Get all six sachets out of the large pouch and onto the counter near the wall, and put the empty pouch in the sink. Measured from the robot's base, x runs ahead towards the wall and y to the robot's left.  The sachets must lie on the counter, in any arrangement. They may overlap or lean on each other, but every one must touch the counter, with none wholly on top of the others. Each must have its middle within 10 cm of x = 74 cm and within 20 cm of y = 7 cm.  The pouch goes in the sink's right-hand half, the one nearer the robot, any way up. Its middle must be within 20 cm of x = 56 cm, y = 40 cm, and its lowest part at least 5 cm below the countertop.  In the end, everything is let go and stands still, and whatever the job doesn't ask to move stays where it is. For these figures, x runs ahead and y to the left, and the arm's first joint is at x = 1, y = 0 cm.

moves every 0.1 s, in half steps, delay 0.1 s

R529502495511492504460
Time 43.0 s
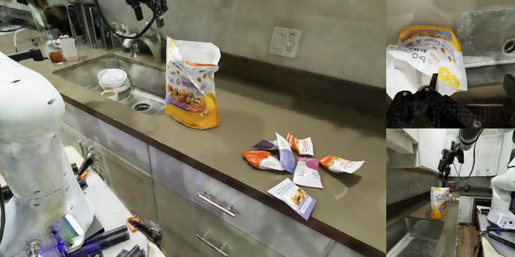C535 R468547445510597522425493566089e405470325

R557504490521486507460
R559504489524486508463
R568506485529482510472
R570506488532478511482
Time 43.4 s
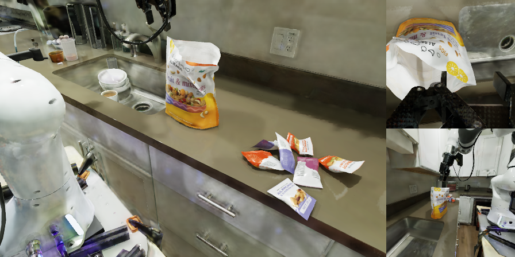C535 R476548443507595530423486562062e407470323

R555504494529480508491
R563504492530480508500
R568504494533478509500
R557504499528482507500
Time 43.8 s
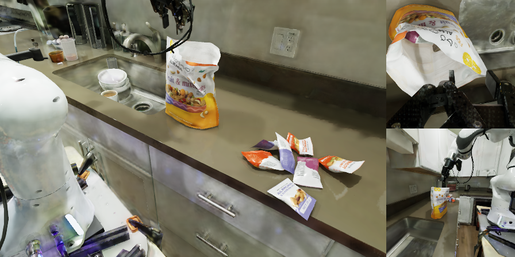C535 R486549440499590543419474553048e411470321

R567508496530480508500
R574508497532478507500
R562504504527482505500
R572510501527484505500
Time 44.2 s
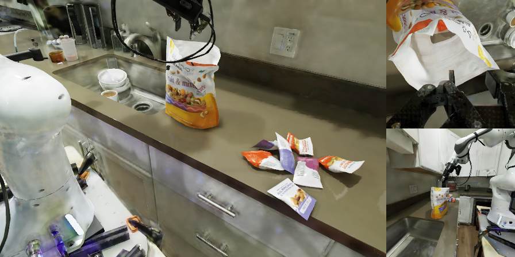C535 R495551437490583555416464541048e418469321

R575516504528482507500
R559512507522484505500
R562524504520484506500
R558526505518484505500
